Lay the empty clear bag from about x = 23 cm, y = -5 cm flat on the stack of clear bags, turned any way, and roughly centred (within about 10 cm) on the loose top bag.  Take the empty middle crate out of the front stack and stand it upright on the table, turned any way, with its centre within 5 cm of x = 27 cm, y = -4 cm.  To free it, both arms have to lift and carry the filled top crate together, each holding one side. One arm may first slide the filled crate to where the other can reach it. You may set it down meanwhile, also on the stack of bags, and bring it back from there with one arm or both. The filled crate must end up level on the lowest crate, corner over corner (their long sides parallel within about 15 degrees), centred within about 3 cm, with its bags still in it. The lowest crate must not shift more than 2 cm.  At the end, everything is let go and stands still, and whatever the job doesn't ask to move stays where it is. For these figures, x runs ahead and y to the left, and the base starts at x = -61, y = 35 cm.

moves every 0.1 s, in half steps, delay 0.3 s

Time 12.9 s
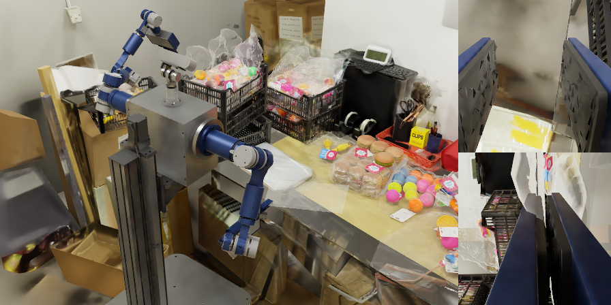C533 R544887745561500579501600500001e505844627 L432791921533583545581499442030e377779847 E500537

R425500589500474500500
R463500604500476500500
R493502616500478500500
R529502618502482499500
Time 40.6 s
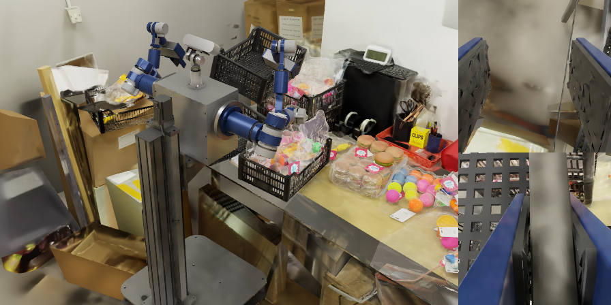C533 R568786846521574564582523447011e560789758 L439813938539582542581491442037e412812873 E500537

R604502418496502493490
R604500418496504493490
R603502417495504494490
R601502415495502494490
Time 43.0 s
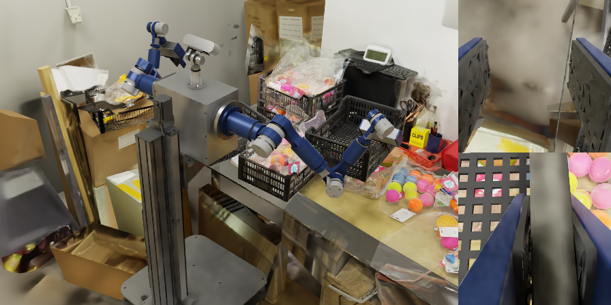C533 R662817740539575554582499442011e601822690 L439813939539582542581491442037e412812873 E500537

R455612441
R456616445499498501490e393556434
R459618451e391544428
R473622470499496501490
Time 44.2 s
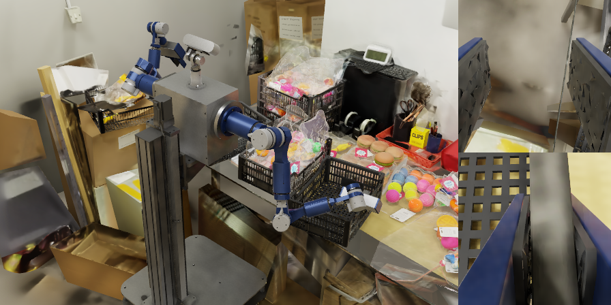C533 R647880720537575554584499445011e553849667 L440813939539582542581491442037e412812873 E500537

R504522513
R502512509
R500502503
hold
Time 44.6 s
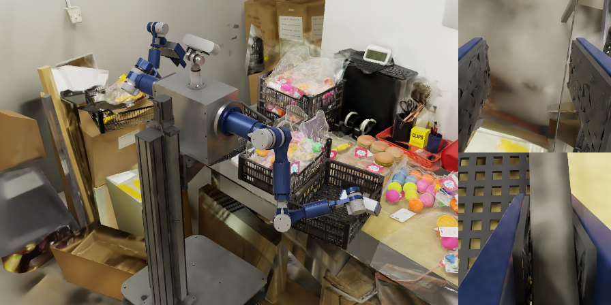C533 R648886723536575555584499445011e553848666 L440813939539582542581491442037e412812873 E500537

hold
R499500501500498500528 L509504489
R499500501500498500528 L518508481499500499500
R497488497500498500513 L539518460497502497500
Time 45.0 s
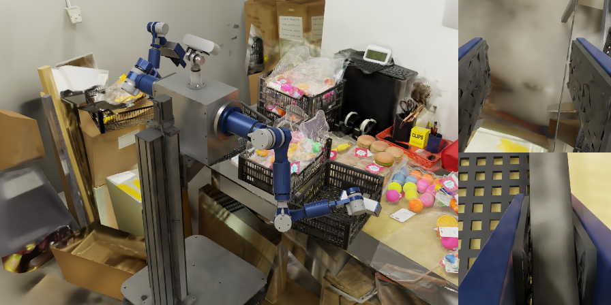C533 R648887723536576554584499445011e553848666 L440813939539582542581491442037e412812873 E500537

R493474493 L557524441496502496500
R492452491e512490468 L575532422495504497500
R489436491e519486461 L584536414495504497500
R486426518 L589540410495504497500
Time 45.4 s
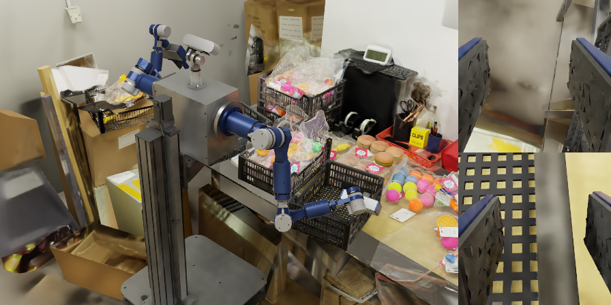C533 R648884724536575556583500445038e554848665 L445815933541582541581489442037e416816870 E500537

R486422545 L587540409495504497500
R480420574500498500500 L587538409493504495500
R472422592498498504500e565486533 L586538410493504495500
R452444602501498513500e561486545 L586538410495504497500
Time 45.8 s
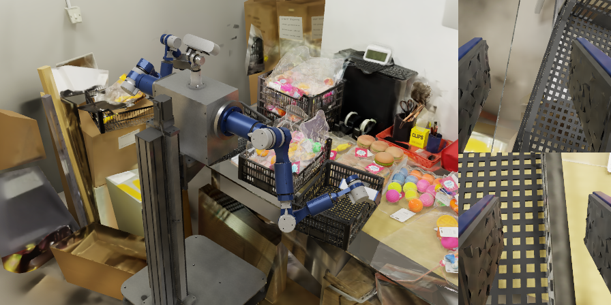C533 R645870726536575556583501444038e558846662 L463823915544582537579485440037e426824859 E500537

R437466604500498518500 L586538410495504497500
R426480606500500524500 L587538409493504495500
R425486605501500526500 L587536409493504495500
R422490605503500527500 L586536410495504497500
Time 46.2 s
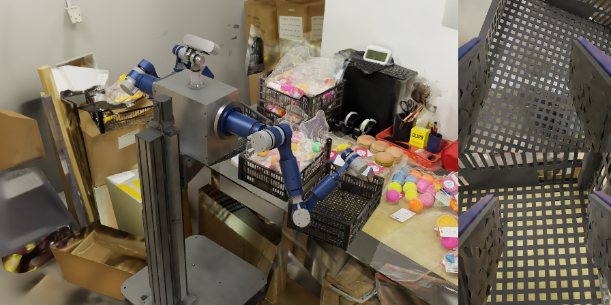C533 R637856745530577556583508444038e570844671 L481830895547582532577480439037e435831845 E500537

R422490605503500527500 L586538410496504496500
R423496606503500524500 L585538408495504494500
R423504606502500520500 L585538408493504495500
R434518594502498511500 L586538410495504497500
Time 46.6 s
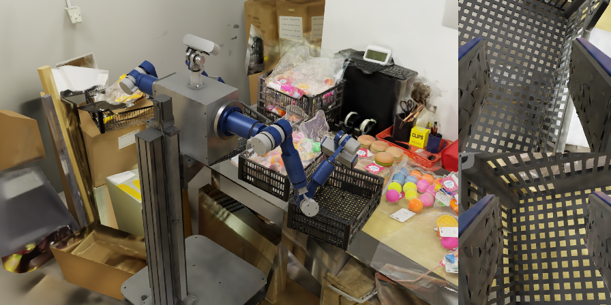C533 R620854768515581557578525443038e574843688 L500837876550582528574475438037e440837830 E500537

R444528582 L586538410496502498500
R463526555 L582542411499498501500
R477516531 L580546413500496503500
R492508512 L571544423500496506500
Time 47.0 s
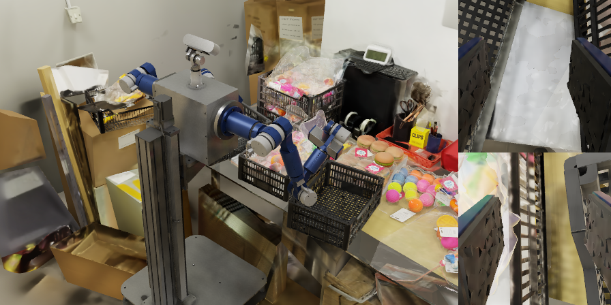C533 R606856789506581558575535444038e570842703 L518845857553581523572471437037e442840816 E500537

R497504503 L562540434502494509500e526486450
L542528457502494506500e519488461
L527516473
L512508489
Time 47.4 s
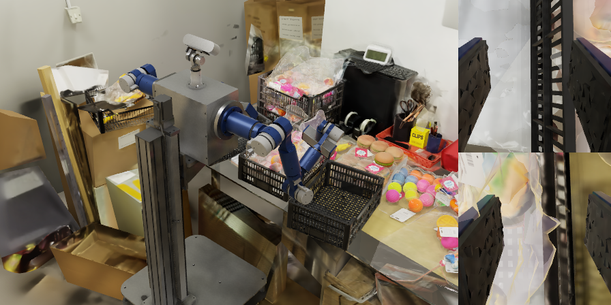C533 R601859795505581558575536444038e566843706 L534855840550583525575473440037e445839806 E500537

L503502497
hold
hold
R500514503499500501492 L507512499501500501484
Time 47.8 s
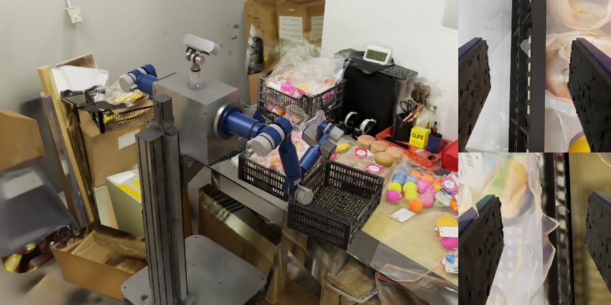C533 R601859795505581558575536444038e566843706 L539858836548584526577475441037e448837802 E500537

R500528508499500501492 L514522498501500501484
R498540513 L520536498501500501494
R498550513 L526546499
R497546511 L520544501
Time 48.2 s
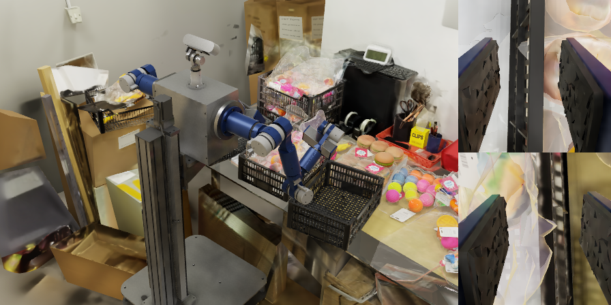C533 R602860795505581558575536444032e565843706 L540859835548584527577475441026e448837802 E500537

R497540511 L511538503
R495532510 L505532503
R495528507 L503526503
R498516504500502500469 L501518501500500500477
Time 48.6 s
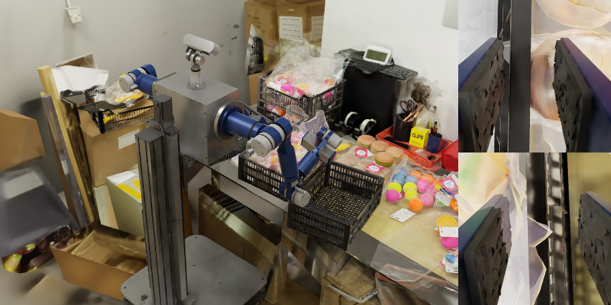C533 R602870798505581558575536444030e562844704 L545867835548584527577476441023e447838802 E500537

R499506501500502500469 L500510497499500501477
R500500500500500500483 L499504496499500501487
R500500500500500500483 L499504499499500501487
R499500501500500500483 L499504499497498500487
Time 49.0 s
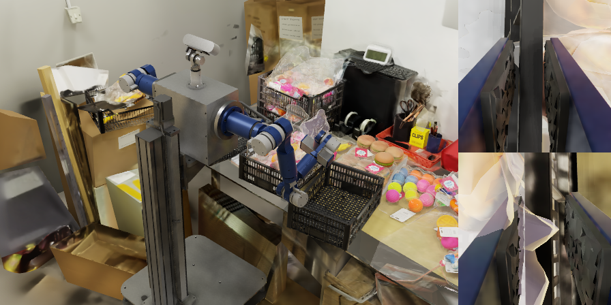C533 R601874800505582558575535443018e560845704 L546870837548583528577476441013e446838802 E500537

L497504497
L499504496
L499504499
L499504499
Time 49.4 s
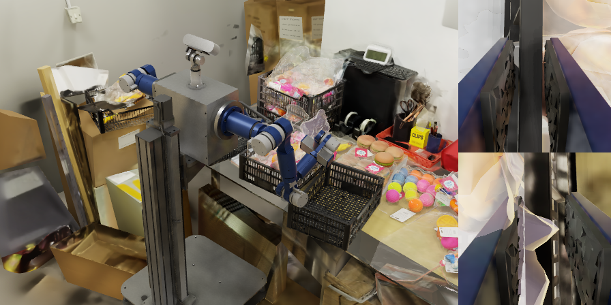C533 R601874800506582558575535443018e560845704 L546870837548583528577476440013e446838802 E500537

L500504497
R499490501 L499494499
R497482500 L497486500
R494458502 L493462504500500500490
R493436507501502501490 L492440509
R489410512503504500490 L493414514499502499490
R488392513 L493394517
R483386520501504499490 L489388523500502497490
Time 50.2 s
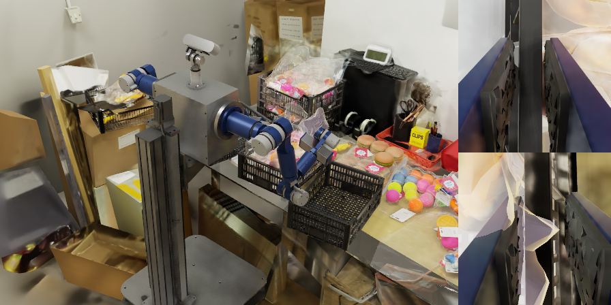C533 R599870799505583556575534443018e561844707 L544867836547584526576476440013e448837803 E500537

R479390524501506499490 L483392529
R462410536501506499490 L469414543501504499490
R450430547501508499490 L460432557500506500490
R433458560503510500490 L446458572500508500490
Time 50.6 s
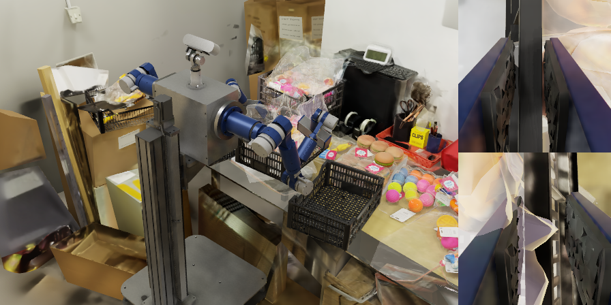C533 R596849802506583556573534441018e565838718 L541846840547584525575476439013e455831806 E500537

R419476569503510500490 L436476584500508497490
R415490573501510501490 L430490589500508497490
R412494576500510500490 L430496592501510499490
R411496577500510500490 L428496594500510500490
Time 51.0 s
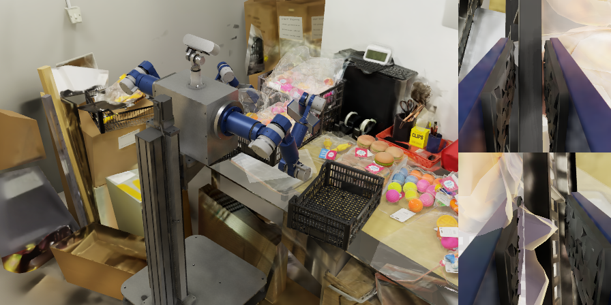C533 R584837812510583555570534437018e562831730 L531835853549585522572476434013e459827814 E500537

R411496577503510500490 L430496592500508500490
R411496577503510500490 L430496592501508499490
R411496577503510500490 L430496592500508497490
R411496577503510500490 L431496591500510497490
